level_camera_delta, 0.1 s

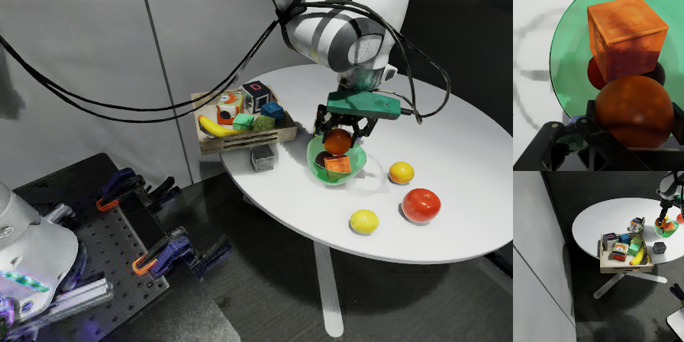R 223 425 525, 0 100 0, -97 0 23, 69. Camera 512, 1 71 70, 100 -1 0

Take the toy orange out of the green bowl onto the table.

R502468500500500500460
